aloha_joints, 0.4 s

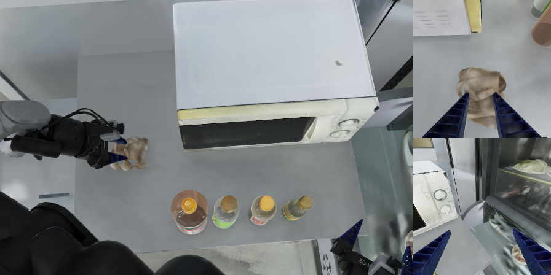R joints 10 -20 5 -136 -9 39 -82, 441 -220 243, 96 15 -24, 16 -99 4, 103. L joints 34 90 -14 -105 -15 -21 27, 236 380 77, 47 -46 -75, -70 -72 0, 39. Camera 138 9 1124, 24 21 -95, 66 -76 0
[0.601, 1.566, -0.250, -1.839, -0.266, -0.359, 0.463, 0.38, 0.181, -0.348, 0.091, -2.371, -0.155, 0.684, -1.433, 1.00]

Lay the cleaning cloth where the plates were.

[0.798, 1.623, -0.053, -1.911, -0.204, -0.363, 0.484, 0.00, 0.181, -0.348, 0.091, -2.371, -0.155, 0.684, -1.433, 1.00]
